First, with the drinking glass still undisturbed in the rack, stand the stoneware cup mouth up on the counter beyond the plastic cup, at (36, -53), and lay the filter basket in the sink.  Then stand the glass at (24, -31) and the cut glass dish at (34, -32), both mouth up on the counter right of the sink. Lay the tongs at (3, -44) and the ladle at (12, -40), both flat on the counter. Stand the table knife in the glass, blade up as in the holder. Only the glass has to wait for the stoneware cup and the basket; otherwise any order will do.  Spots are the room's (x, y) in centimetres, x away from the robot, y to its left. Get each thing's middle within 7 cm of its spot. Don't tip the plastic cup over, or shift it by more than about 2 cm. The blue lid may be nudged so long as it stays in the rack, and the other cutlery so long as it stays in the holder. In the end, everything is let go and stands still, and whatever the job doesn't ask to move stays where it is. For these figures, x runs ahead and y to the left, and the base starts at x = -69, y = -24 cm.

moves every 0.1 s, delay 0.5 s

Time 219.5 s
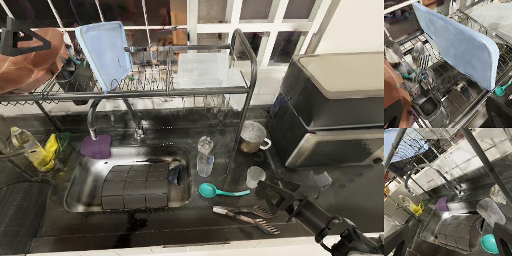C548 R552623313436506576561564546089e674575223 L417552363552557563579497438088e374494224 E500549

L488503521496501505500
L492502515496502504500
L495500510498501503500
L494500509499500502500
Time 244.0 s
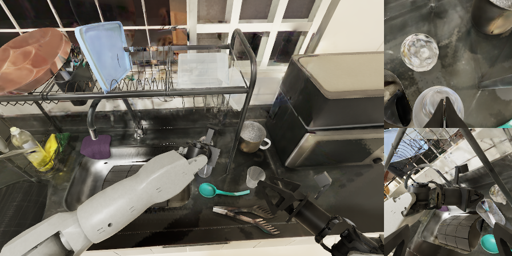C548 R552623313436506576561564546089e674575223 L521663364528576559590500457002e419631266 E500549

L497496503
L498498502
L499498501
L500498501
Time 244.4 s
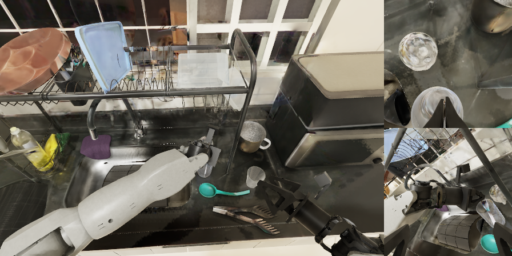C548 R552623313436506576561564546089e674575223 L522664363528577557590499457002e419630268 E500549

hold
hold
hold
hold
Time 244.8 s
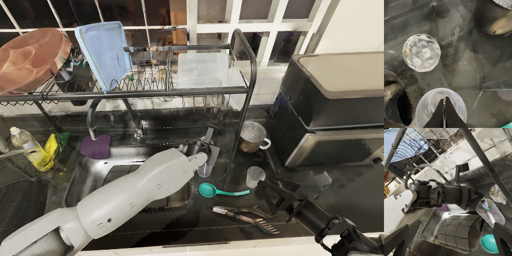C548 R552623313436506576561564546089e674575223 L521664364528577558590500457002e419630268 E500549

L500499500500500500540
L500499500500500500540
L500499500500500500530
L500499500500500500510
hold
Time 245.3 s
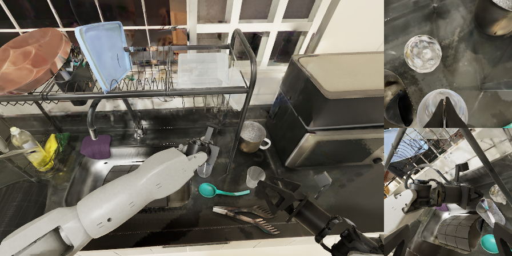C548 R552623313436506576561564546089e674575223 L521663365528577558590500457002e419630268 E500549

hold
hold
hold
L498497496
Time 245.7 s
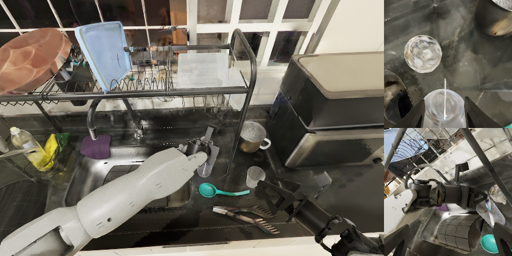C548 R552623313436506576561564546089e674575223 L521663365528577558591500457043e419630268 E500549

L496496491
L492494483
L490492476e477488494
L486489471501500499500e469485490
L480483473504499499500
L484484484505499499500
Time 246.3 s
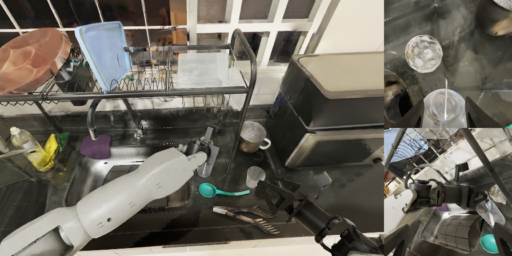C548 R552623313436506576561564546089e674575223 L520663365527577558591500458044e418629268 E500549

L486490479505499498500
L484487475507499497500
L482483468507499496500e470489473
L484490480504499499500
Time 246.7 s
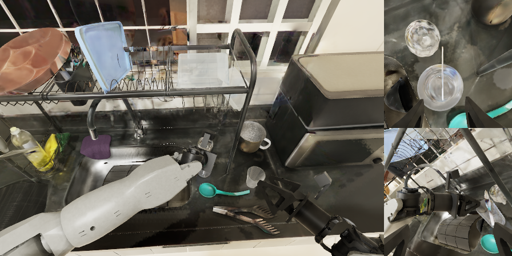C548 R552623313436506576561564546089e674575223 L516660355528576559591499458044e410627264 E500549

L484490481505499499500
L485483478507499497500
L481481469508499496500
L484491478504499498500e484497471
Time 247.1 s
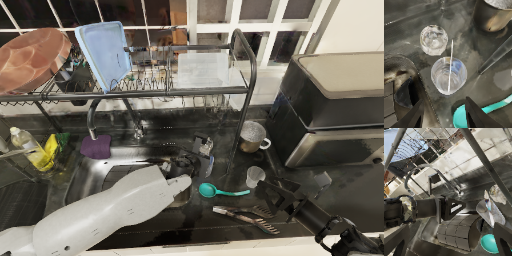C548 R552623313436506576561564546089e674575223 L510653348529568567592500460044e401624257 E500549

L485491481504499499500e488499471
L490490478505499498500
L492491474504500497500
L489492481503499498500
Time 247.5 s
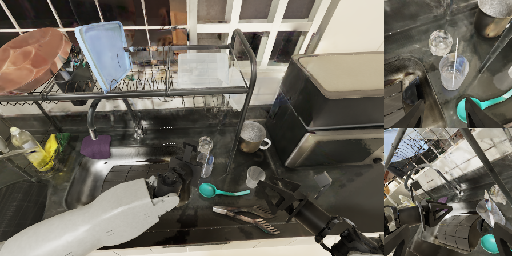C548 R552623313436506576561564546089e674575223 L504647340530560574593500462044e392621249 E500549

L490492487503499499500
L495494490e496500483
L496495492502500499500e499502483
L497499490
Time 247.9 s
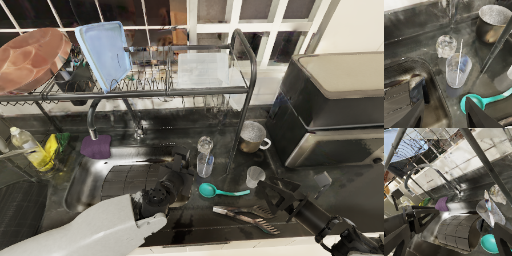C548 R552623313436506576561564546089e674575223 L498642333530553579594500465044e386619239 E500549

L499500488500501499500
L497495492501500499500
L496495493502500499500e498499487
L497495492e499501485
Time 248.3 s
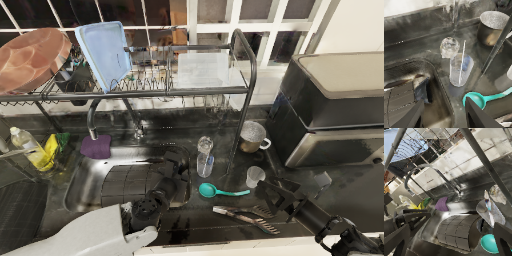C548 R552623313436506576561564546089e674575223 L493639330529549583594501466044e382616234 E500549

L499500491
L502501493
L501498497
L501498498
